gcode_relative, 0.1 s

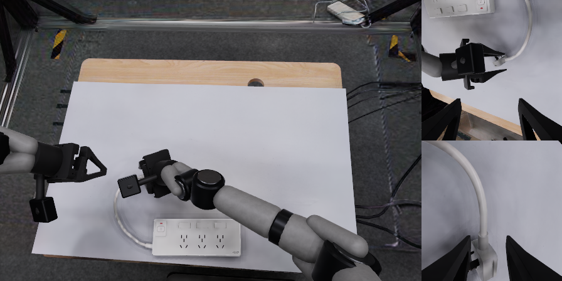R 430 219 46, 16 66 -73, 85 28 44, 35. L 386 284 216, 7 -47 -88, 7 88 -46, 57. Camera 197 -9 894, 36 7 -93, 5 -100 -6

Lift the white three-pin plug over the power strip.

T1 G91 G1 X-0.5 Y1.0 Z-0.5 A0.0 B0.0 C0.0 S35.5
T2 G91 G1 X0.9 Y0.2 Z1.4 A0.0 B-0.2 C0.0 S58.6
